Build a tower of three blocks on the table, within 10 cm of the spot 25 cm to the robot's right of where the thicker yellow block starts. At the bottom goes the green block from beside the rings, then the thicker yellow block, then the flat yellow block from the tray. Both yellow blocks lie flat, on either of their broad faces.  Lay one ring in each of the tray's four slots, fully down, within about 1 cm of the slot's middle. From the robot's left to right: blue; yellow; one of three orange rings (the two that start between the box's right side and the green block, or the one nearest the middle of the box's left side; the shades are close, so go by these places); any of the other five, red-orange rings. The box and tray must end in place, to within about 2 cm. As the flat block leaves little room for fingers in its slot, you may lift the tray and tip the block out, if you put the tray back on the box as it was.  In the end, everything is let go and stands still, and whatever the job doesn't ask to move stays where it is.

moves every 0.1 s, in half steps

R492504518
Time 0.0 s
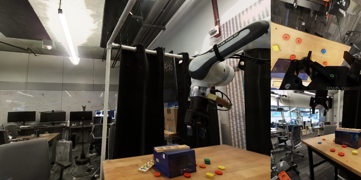C491 R562535391478597490421477443083e623455288

R485508538
R476512561495490493500
R468512577489480489500
R464510585484468481500
R467510586479460474500
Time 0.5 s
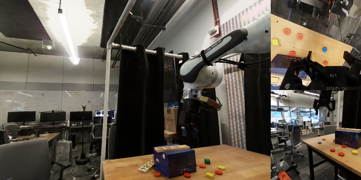C491 R558537400484598486425479437083e616452300

R472508582478456470500
R474504581479456467500
R475500578481454467500
R474498577481454467500
R472494577483454466500
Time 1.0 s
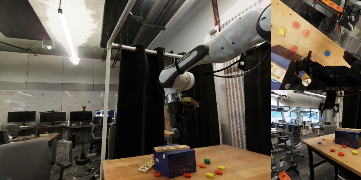C491 R553539412508596474440484421083e601453323

R472494577484454465500
R472494577486456465500
R472492577488456464500
R472494577490456463500
R472494577490456463500
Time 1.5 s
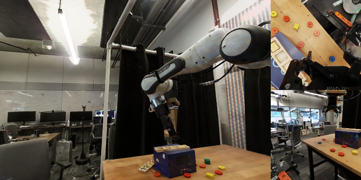C491 R549539424535590475461490408083e587460340

R474498577492456462500
R474500577494456464500
R476504576496458463500
R475504574497458465500
R477508573499458464500
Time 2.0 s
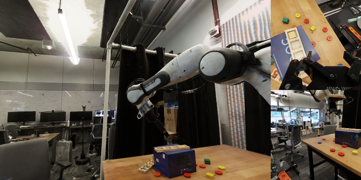C491 R545541436560579488486495401083e574470350

R479510573501458465500
R480512570503460464500
R481514567504460466500
R482520565505464470500
R484522564505468474500
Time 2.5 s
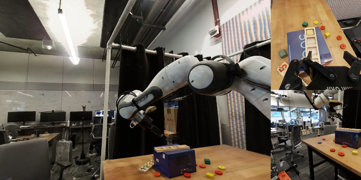C491 R541545448576565507510499401083e565478354

R489516549504476483500
R491514544502484489500
R496510538502488493500
R497508536500490494500
R497510531500492496500
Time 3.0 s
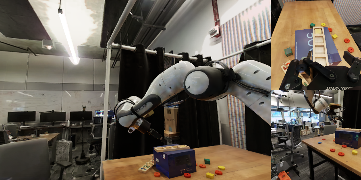C491 R540549453579560515518500402083e562482355

R496512527499494496500
R498512527
R498508522
R500508522
R501510519
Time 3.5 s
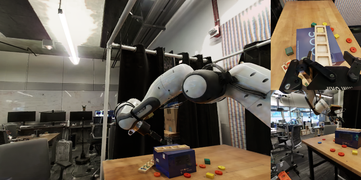C491 R540551455579559515519500402083e561484357

R500508517
R500504517
R501502514
R501498514
R501498514
R501498513
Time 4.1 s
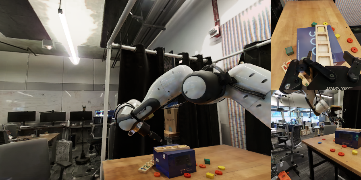C491 R540552456579559516520500402083e561485357

R500498511
R499500509
R500500504
hold
hold
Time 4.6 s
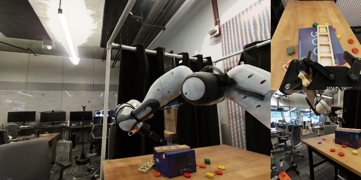C491 R540552457579559516521499402083e561485358

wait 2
R506512498
R510526498
R514536499
R518540495
R519538493
R518534491
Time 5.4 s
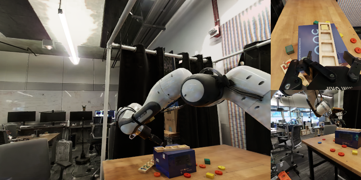C491 R542558459579559516522498402083e561486359

R515528490
R513524489
R511516489507502502492
R508510488507502502492
R508506486506502500493
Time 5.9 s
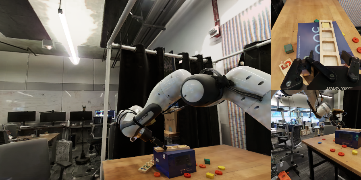C491 R543561459579559517523497403074e561486359

R508502486504504500500
R507502484504504500500
R506500487
R504496488
R503494490
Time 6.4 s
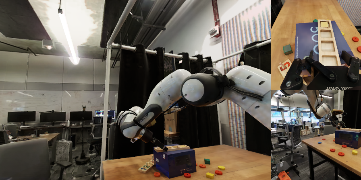C491 R544562458579558517521499402075e561486359

R502494493
R500496496
R499498498500500500491
R498502501500500500491
R498502501500500500493
